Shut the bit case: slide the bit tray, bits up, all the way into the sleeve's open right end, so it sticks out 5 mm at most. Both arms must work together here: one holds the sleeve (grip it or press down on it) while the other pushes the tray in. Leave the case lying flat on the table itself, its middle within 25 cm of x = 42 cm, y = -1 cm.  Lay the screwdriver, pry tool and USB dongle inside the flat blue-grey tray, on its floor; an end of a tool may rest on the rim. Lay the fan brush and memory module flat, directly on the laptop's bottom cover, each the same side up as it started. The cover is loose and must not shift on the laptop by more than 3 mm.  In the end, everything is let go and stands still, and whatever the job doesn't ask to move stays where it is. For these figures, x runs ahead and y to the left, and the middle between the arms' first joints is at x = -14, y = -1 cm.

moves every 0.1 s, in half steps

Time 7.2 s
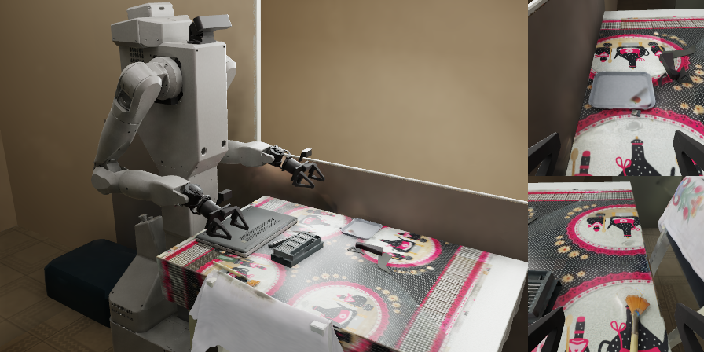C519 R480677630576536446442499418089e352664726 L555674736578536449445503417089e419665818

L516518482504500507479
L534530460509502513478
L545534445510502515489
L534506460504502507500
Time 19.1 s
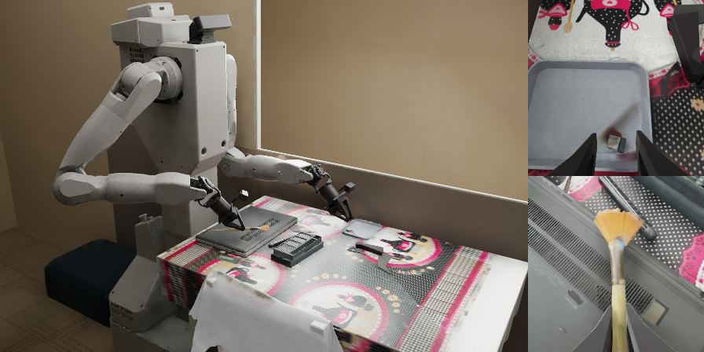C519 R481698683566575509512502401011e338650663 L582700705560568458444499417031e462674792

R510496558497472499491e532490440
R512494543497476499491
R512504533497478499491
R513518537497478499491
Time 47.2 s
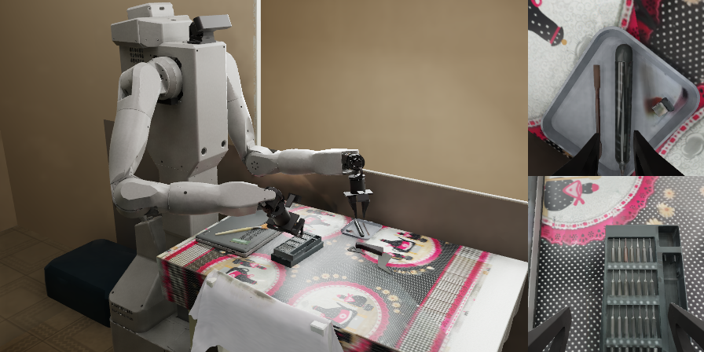C519 R524694666538578549579500439078e396649633 L592699708511598481401511497027e492664769

R515506497
R513504498503502498500
R508502497
R504500499
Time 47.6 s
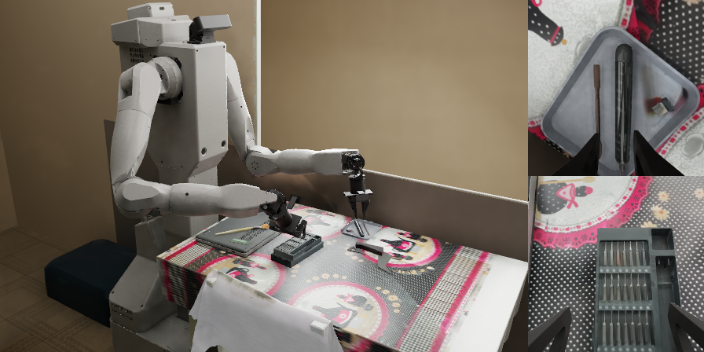C519 R526695665539577550579500439078e397649634 L592699708511598481401511497027e492664769

hold
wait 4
R504512495
R507526493
R505532494
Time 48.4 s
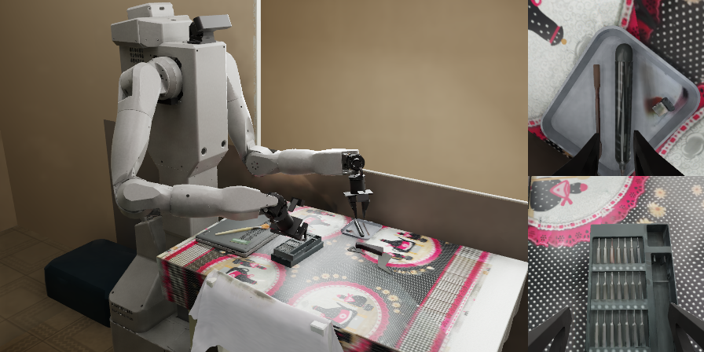C519 R527698664540577550579500438078e397650635 L592699708511598481401510497027e492664769

R502530499
R499528503
R498530504
R496522505498500501471
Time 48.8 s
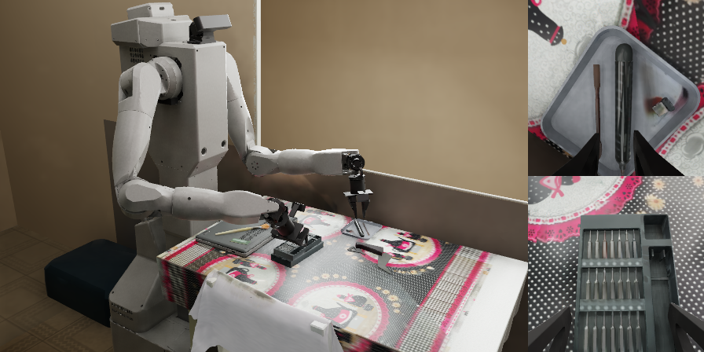C519 R528702664540577550578500438072e398651636 L592699708511598481401510497027e492664769

R498512504498500501471
R498504501500500500484
R498502501500498500489
R498502501498498501489
R500502500498500501489
R498476501
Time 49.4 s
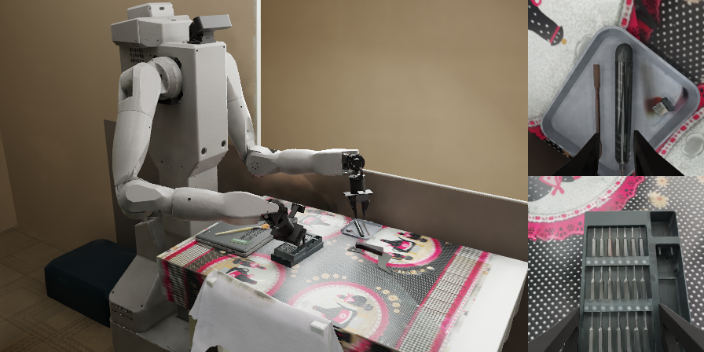C519 R528702664540577550578500438060e398651636 L592699708511598481401510497027e492664769

R497448502
R499454503
R503472498
R506488491
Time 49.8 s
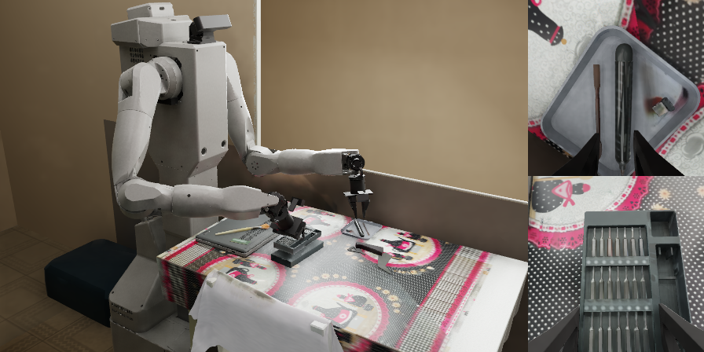C519 R527698666539577550579500439060e398650635 L592699708511598481401510497027e492664769

R501494494
R502494496
R503494498
R503494501
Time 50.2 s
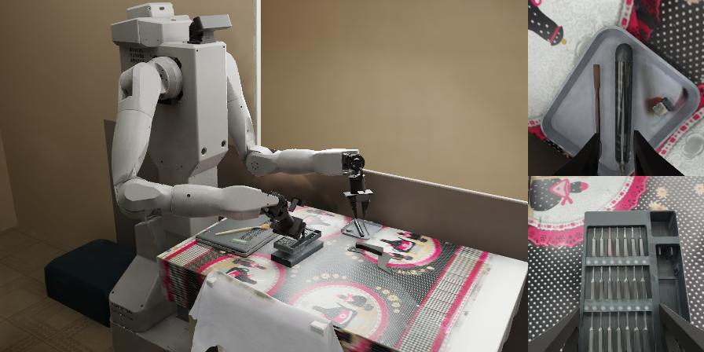C519 R527697665539577550579500439060e398650635 L592699708511598481401510497027e492664769

hold
hold
hold
R482500481 L476496482496508501500
R465498459497502502490 L452494465491516501500
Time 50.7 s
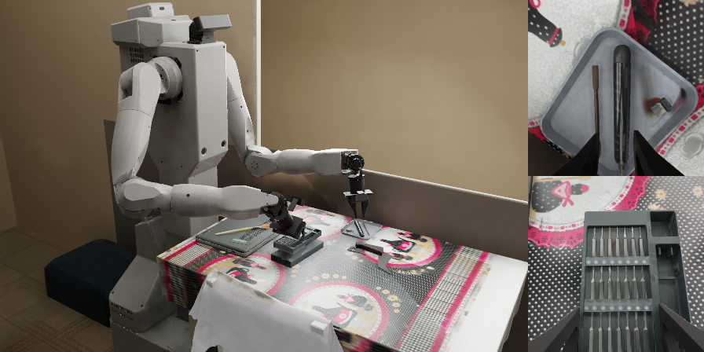C519 R526696664539577550579500438060e397649634 L590698707511597480401511500027e491664769

R451500439493504504490 L434494453488520503500
R464504454495502506490 L450500466492512506500
R465504463496502505490 L453498467492512506508e487508513
R460502462496502505490 L447494461491516504508e489508520
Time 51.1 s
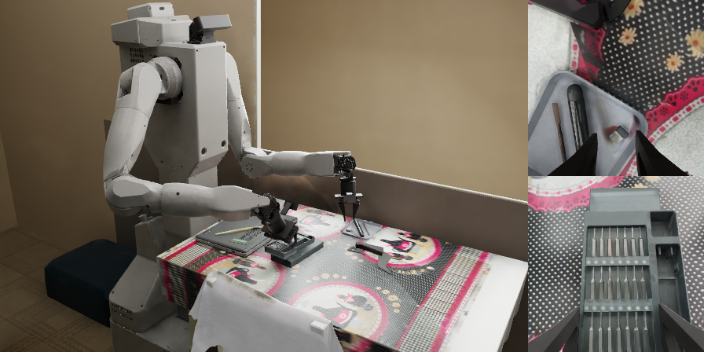C519 R519696654538580546577500437060e390645629 L579698698504596473401508510032e487666770

R453498452495502503490 L443492462489520502505
R465504459495502503490 L465496478494512502500
R465504456496504505490 L458502473493512504500
R459504458495502506490 L444500461491516504500e490506514
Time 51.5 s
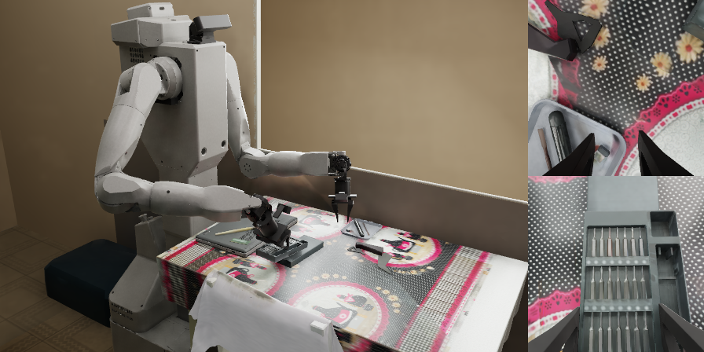C519 R512696646537582543576500435060e384642626 L571697692501595467402507520034e485667772

R453500452495502506490 L432498450489520505500e490506517
R464502461496502505490 L456500472495512503500
R466502458493504504490 L469500483495510503508
R460502455492504506490 L455498470492514506508
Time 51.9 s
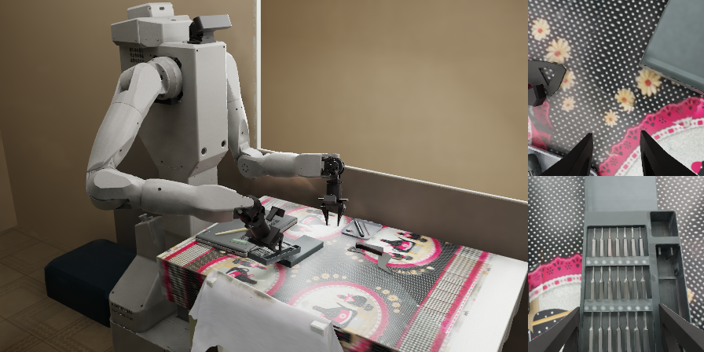C519 R506695638535585539575500434060e379638623 L562697686495593463404506529039e483668773

R452500450493504507490 L438496455490518507500e497502509
R464502461495502506490 L450500466492514506500e504502517
R466504460495504506490 L458500470493514504500
R465506459493504507490 L467502476495512503500
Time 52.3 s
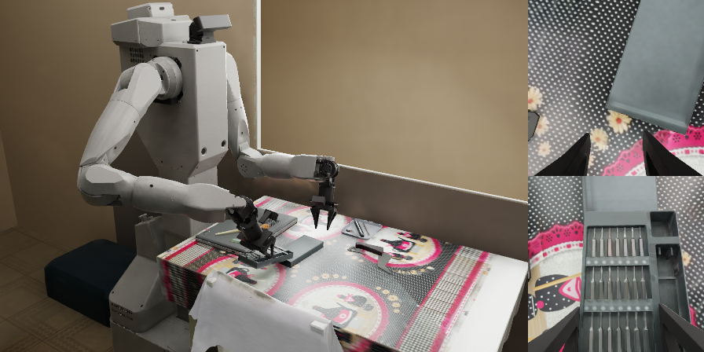C519 R499695630533588535574500432060e374634621 L551697678487590459408504539041e482669774

R460504455493504507490 L444502461492518506500
R469504465495502506490e479490497 L455498465492512506500e506500508
R483512482490504510490e498502501 L452502465493512507500e511498509
R496522501486504515490 L456506472495514506500
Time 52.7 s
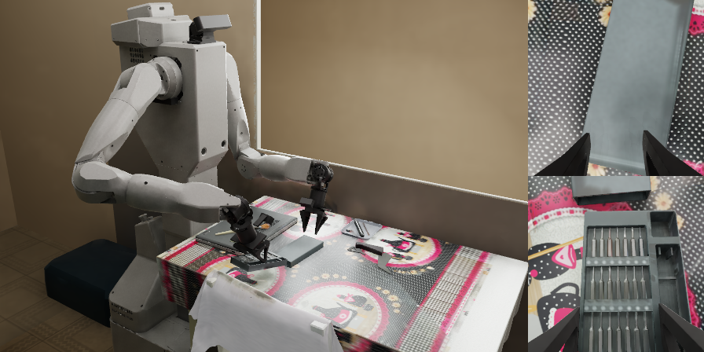C519 R494696622528592528571499430060e371632619 L540698671477587457413501548041e481669774

R504526517487502516490 L455504465495516506500
R507512514491500508490 L464498469495512506500
R507500503 L470516474496508505500e508498502
R503496493 L482536484497506502500e511498509
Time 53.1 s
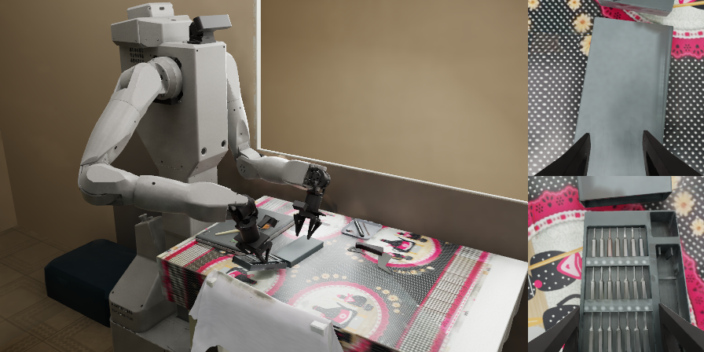C519 R494699627523594525571501430060e375633620 L532700665471585456417500555041e481669773

R498500489 L497534499
R499500491 L506526505
R499502496 L499526503
L495528506e502502518
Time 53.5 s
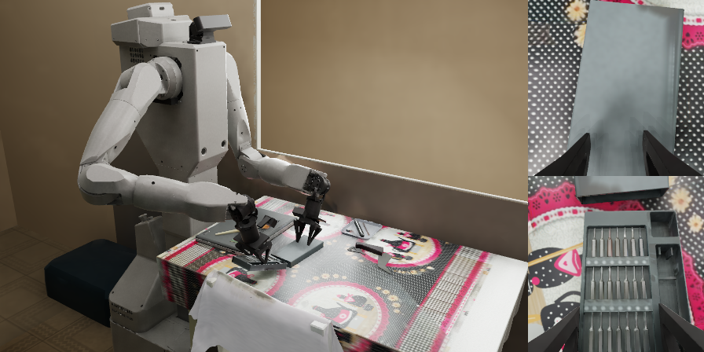C519 R494699626523594524571500430060e375633620 L533705665472585456417501556041e482668774

L488528511e501504523
L490526517
L492524517
L491528518
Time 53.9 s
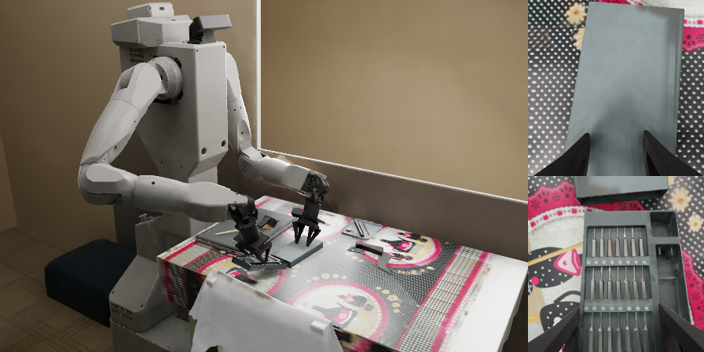C519 R494699626523594524571500430060e375633620 L532706664472584453417504556041e482669776

L489532520
L486536522505500504500
L485540525507500503500e500504524
L484544526507500503500e499504527
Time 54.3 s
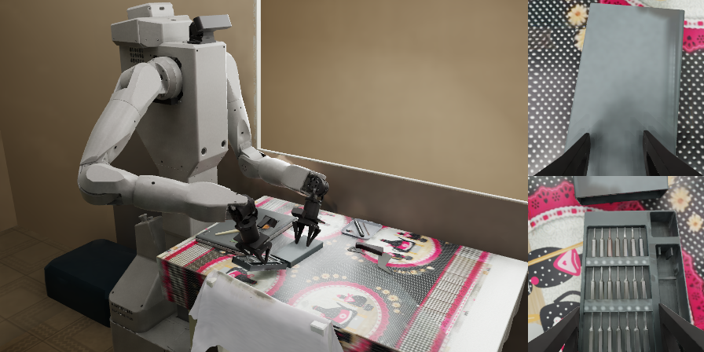C519 R494699626523594524571500430060e375633620 L532706664472583451417505555041e482669777

L485544527508500502500
L484544526509502503500
L484544526509502503500
L484544526511502502500
L484544526511500502500
L484544526509500503500
L484544526509502503500
L484544526509502503500
L484544526511502502500
R506510508 L484544526511500502500
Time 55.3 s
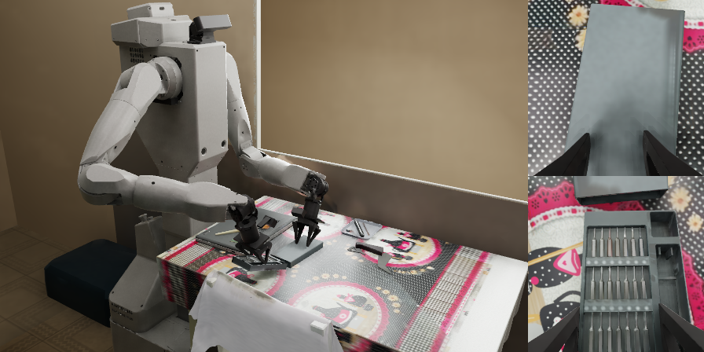C519 R494699626523594524571500430060e375633620 L532706664473583451417505555041e483669778

R511522517 L484544526509502503500
R517520525 L484544526509502503500
R522512536 L484544526509502503500
R503502539503500498490 L484544526509500503500
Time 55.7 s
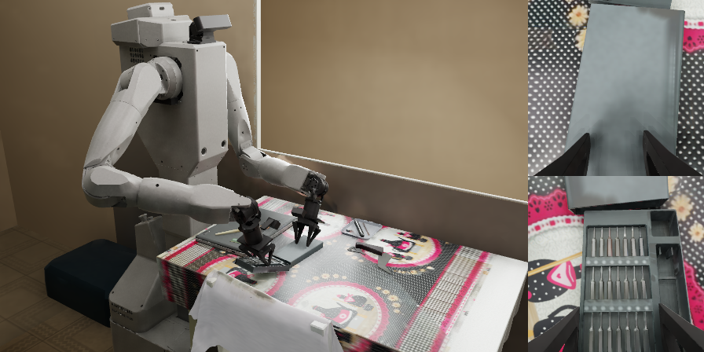C519 R497701629524594522570499429060e377635621 L532706664473583451417505555041e483669778

R480498538505500497490 L484544526511500502500
R480506528512494492490 L484544526509502503500
R492512520520490487490 L485544525509502503500
R498516508524492481490 L487544523511500502500
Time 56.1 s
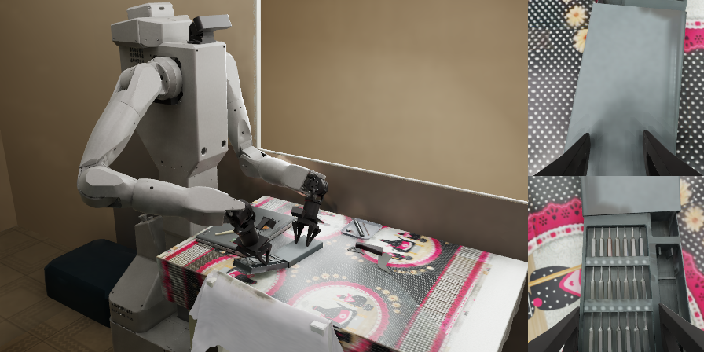C519 R495703631530591530572499431060e372636623 L532706665472583451417505555041e483669779

R500516507527496479490 L487544523511500502500
R500518510530496477490 L487544523511500502500
R502518513531498474490 L487544523509500503500
R511514517524496481490 L487544523509500503500
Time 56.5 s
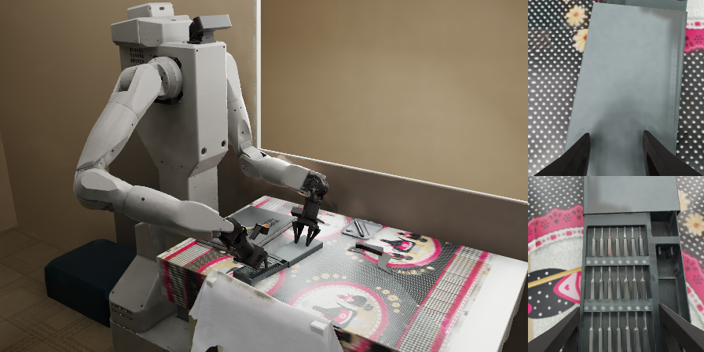C519 R495708631543578545573500432060e369639627 L532706665472583451417504555041e483669779

R518508519514494488490 L487544523510500500500
R518500516507496496490 L487544523510500500500
R516498513503496498490 L487544523509500503500
R515500512 L487544523509500503500
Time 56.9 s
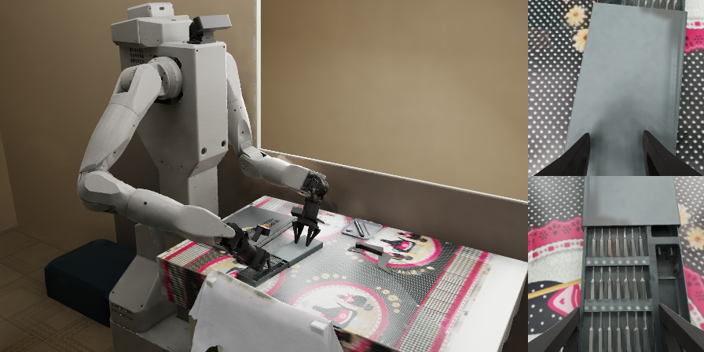C519 R498708633544575549575500433060e371641628 L532706665472583451417504555041e483669779

R518498512500496500490 L487544523510500500500
R517500510 L487544523510500500500
R519500507498496501490 L487544523509500503500
R513500508 L487544523509500503500
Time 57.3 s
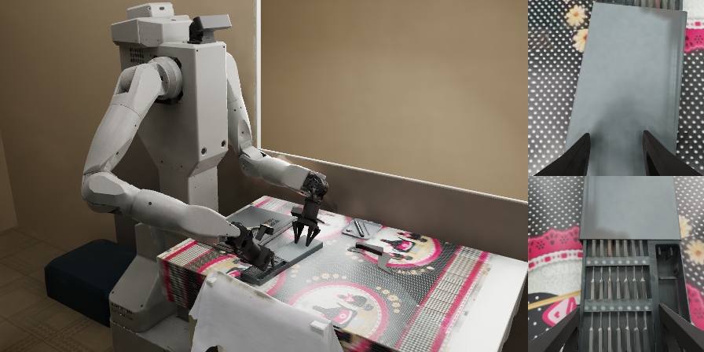C519 R501708635542576550577500436060e374642628 L532706665472583451417505555041e483669779

R509498503 L487544523511500502500
R504500502 L487544523510500500500
L487544523508500502500
L487544523509500503500
L487544523511500502500
L487544523510500500500
L487544523508500502500
L487544523509500503500
R512500514 L487544523511502502500
R521500527498504501490 L487544523511500502500
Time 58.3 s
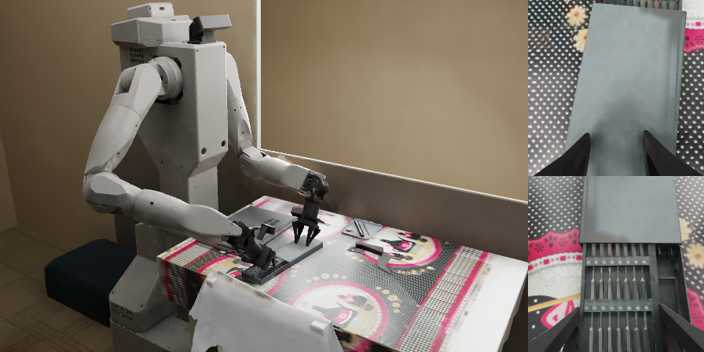C519 R502708635542576549576500435060e375643629 L532706665472583451417505555041e483669779

R528498534 L487544523509500503500
R529498543500504500490 L485544525509502503500
R517496525500502500514 L486540522508502502500
R506496513502500499511 L487540523508500502500
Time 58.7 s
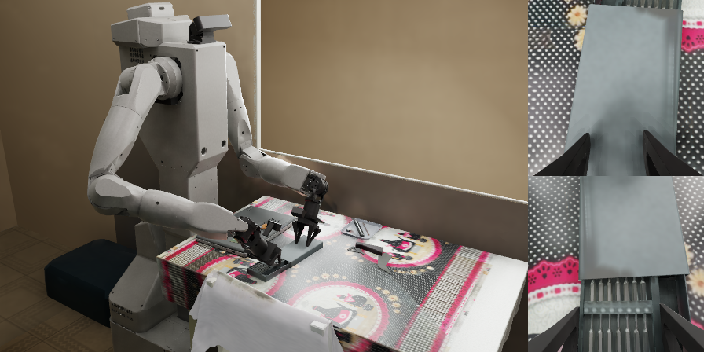C519 R507708641543577547574500433066e378645631 L532706665472583451417505555041e483669779

R498498504502498499508 L487542523509500503500
R494502502 L486540522509500503500
R494502502 L486540522509500503500
R494502502 L487540523509500503500
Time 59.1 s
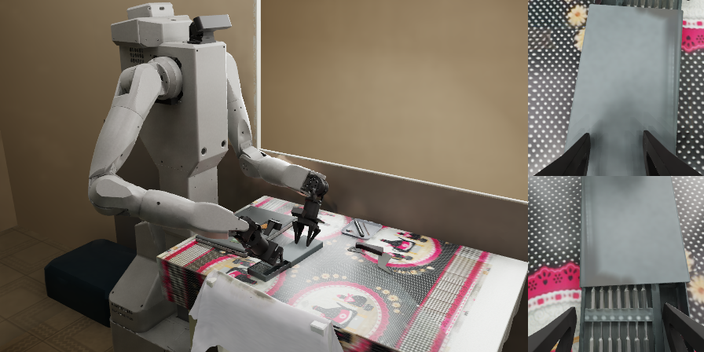C519 R507708642544576548574499433070e377645630 L532706665472583451417505555041e483669779

R480480470502498499500 L487540523509500503500
R466456436503498498500 L486540522509500503500
R455462417502500499484 L486540522509500503500
R449486418497502499484 L487542523509500503500
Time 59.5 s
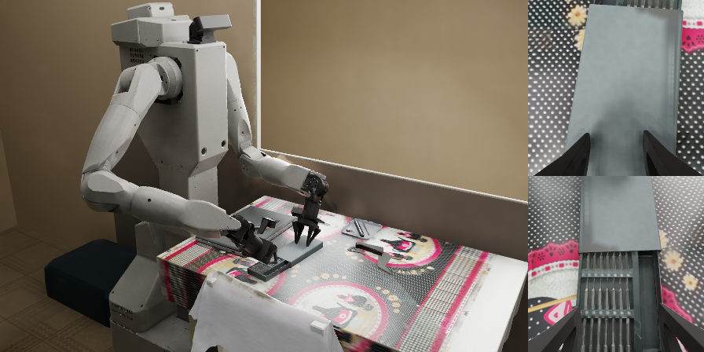C519 R502701630545575549575498433057e373640627 L532706665472583451417505555041e483669779

R447504439498502501492 L487540523509500503500
R442518454502500503490 L486540522509500503500
R442524454502498503490 L486540522509500503500
R460518462499500503494 L487542523509500503500
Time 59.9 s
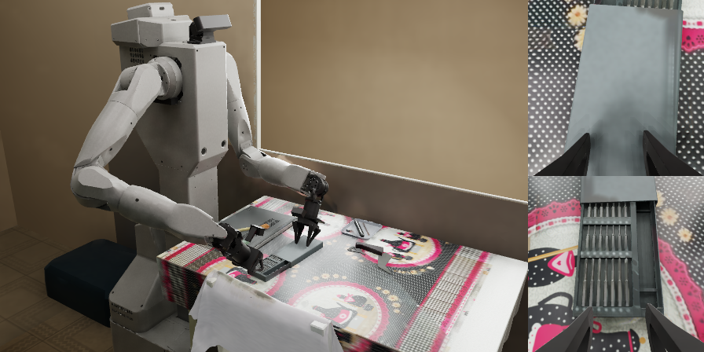C519 R492704621544575549575499434042e368637625 L532706665472583451417505555041e483669779

R487526487 L487540523509500503500
R504540507 L487540523509500503500
R529530536 L487542523509500503500
R545516559e532538526 L486540522509500503500
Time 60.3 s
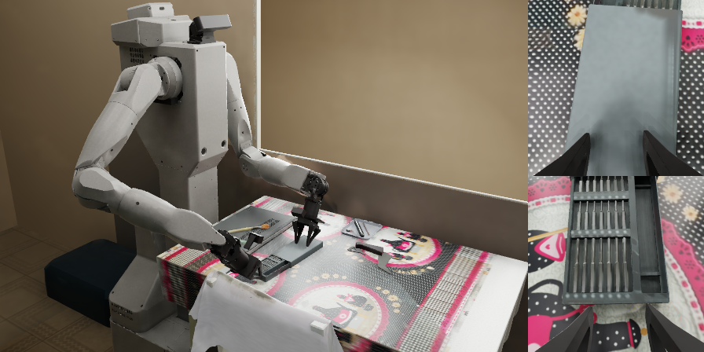C519 R493709620544576547573499432042e369638626 L532706665472583451417505555041e483669779

R539500551e526528521 L487540523509500503500
R544496569506496498500 L486542522508500502500
R545500563 L486542522508500502500
R536498543 L487540521508500502500
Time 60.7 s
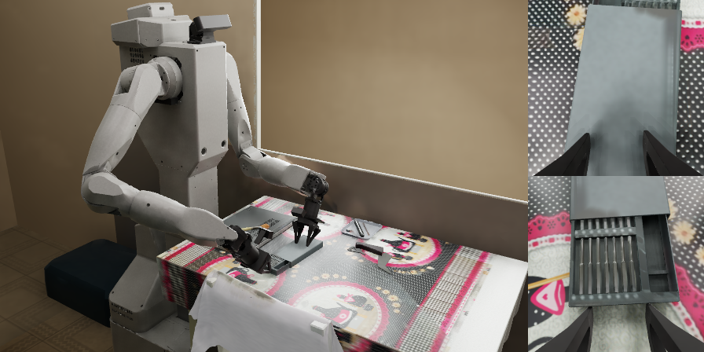C519 R501709631544576549574500433042e374643629 L532706665472583451417505555041e483669779

R540494541 L487540521508500502500
R536496539 L486542522508500502500
R532498536 L487540521508500502500
R529496536 L487540521508500502500
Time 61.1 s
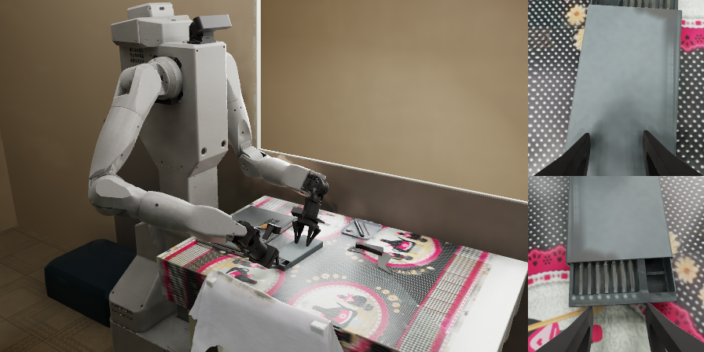C519 R507708637544575549574500433042e379646631 L532706665472583451417505555041e483669779

R525498529 L486540522510500500500
R520500523 L486542522511500502500
R516500516 L487542521509500503500
R512500514 L487540521508500502500
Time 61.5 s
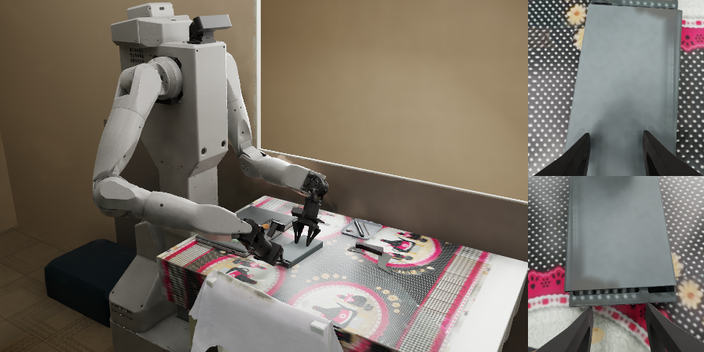C519 R510708641544575549575500433042e381647632 L532706665472583451417505555041e483669779

R511500512 L487540521508502502500
R512500514 L487540521508502502500
R513500515 L486542522509500503500
R511500517 L487542521509500503500
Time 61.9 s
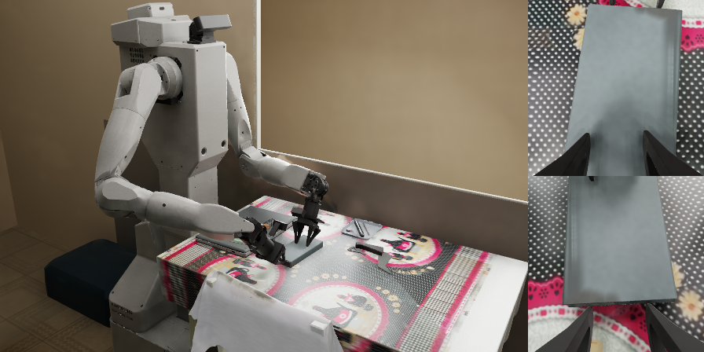C519 R512708642544575549574500433042e383648633 L532706665472583451417505555041e483669779

R508500512 L487540521508500502500
R504500507 L486540522508500502500
R503500505 L487540521509500503500
R503500508 L486540522509500503500
R502500506 L486540522508502502500
R503500505 L487540521508500502500
R502500506 L487540521509500503500
R502500506 L487540521509500503500
R490490490 L495514511508500502500
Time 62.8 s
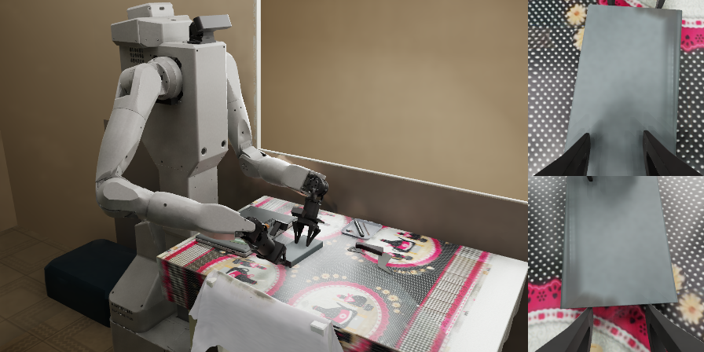C519 R512709643544576549574500433042e383648633 L532706665472583451417505555041e483669779

R479482476 L503488501508502502500
R469452465501500497514 L509458499501502504500
R467430459499500498514 L513426494487500509500
R465418449497502502523 L518392490472500512500
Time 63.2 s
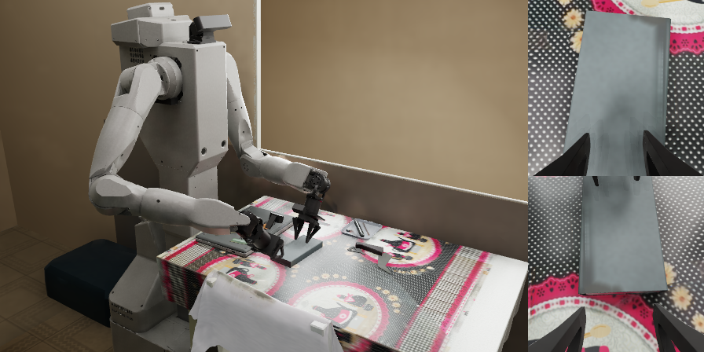C519 R508699640545574550575500434058e378645630 L532700666467581451417500556041e484668778

R466414450497502502516 L518374490465500512500e513498513
R478446467498500501509 L510416490475500505500e512498511
R488482482 L508462494490500500500
R493504490 L507486496
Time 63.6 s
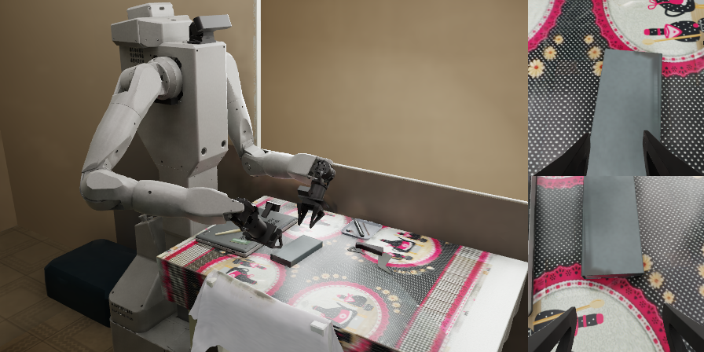C519 R506688634546574550575499433069e375639625 L534688666464573442417503555041e486668780

R493508497 L503484493
R492506496 L502482492
R492504491 L503480491
R494504492 L503486493
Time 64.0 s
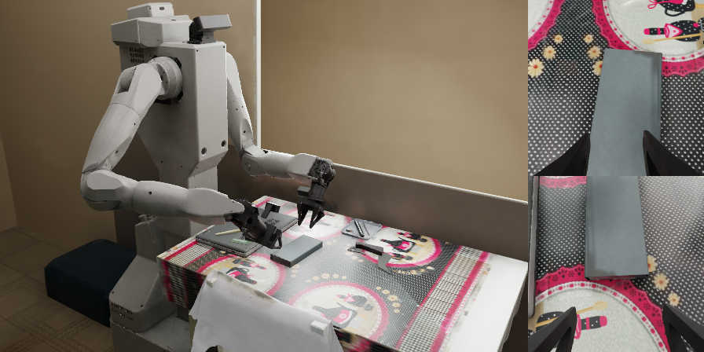C519 R506689635545574550575499434069e375640626 L534688666464573442417503555041e486668780

R497502495 L499490496
L499492496
L501496497
hold
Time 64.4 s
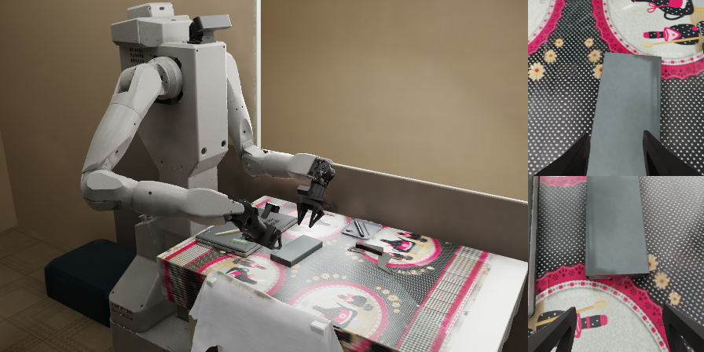C519 R506689635545574550575500434069e375640626 L534687666464572441417503555041e486668780

hold
hold
hold
hold
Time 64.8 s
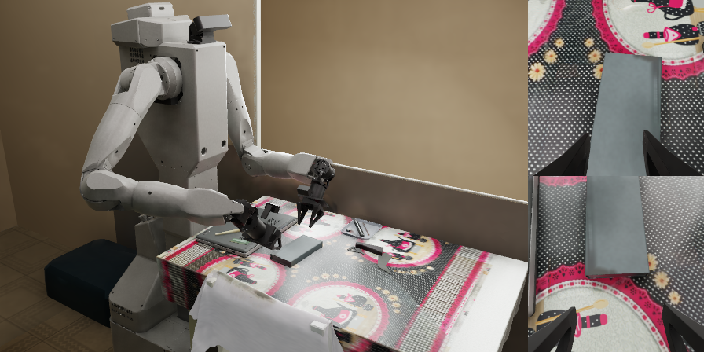C519 R505689635545574550575500434069e375640626 L534687666464572441417503555041e486668780

hold
hold
hold
hold
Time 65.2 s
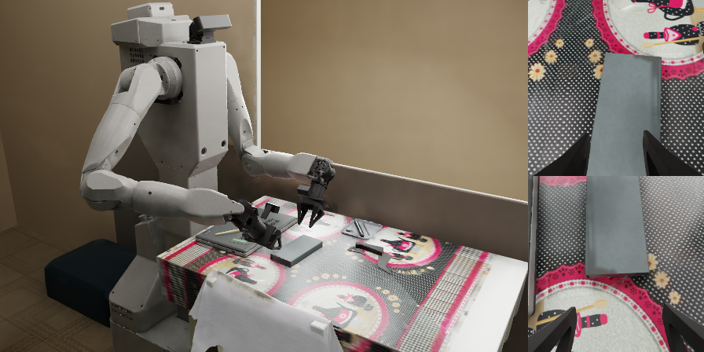C519 R505689635545574550575500434069e375640626 L534687666464572441417503555041e486668780

hold
hold
hold
hold
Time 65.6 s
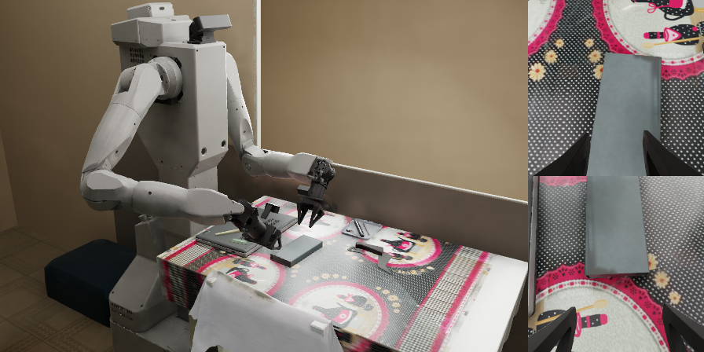C519 R505689635545574550575500434069e375640626 L534687666464572441417503555041e486668780

done
